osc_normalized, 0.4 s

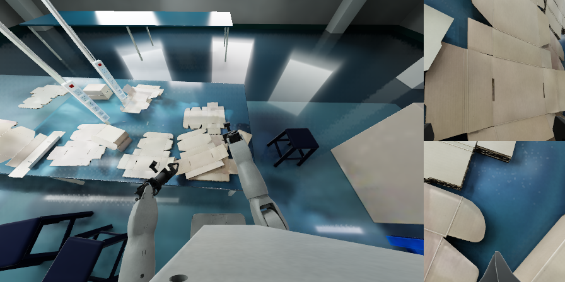R 675 -66 87, 63 3 -78, 27 -95 18, 0. L 413 296 113, 75 -33 -58, 26 -65 71, 89. Base. Camera 161 61 822, 54 0 -84, 0 -100 0

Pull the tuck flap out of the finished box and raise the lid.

[0.004, -0.026, -0.002, -0.007, 0.000, 0.001, 1.00, 0.003, 0.028, -0.013, 0.014, 0.004, -0.015, -0.98, 0.000, 0.000, 0.000]
